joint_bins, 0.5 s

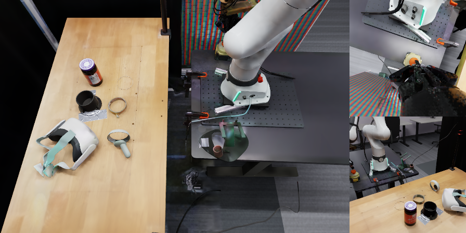R joints -55 -18 -27 -167 -14 132 1, 42 -247 111, -10 29 -95, 94 34 0, 0. Camera 237 600 904, 3 -45 -89, -100 -6 -1

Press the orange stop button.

129 136 126 126 129 138 126 0
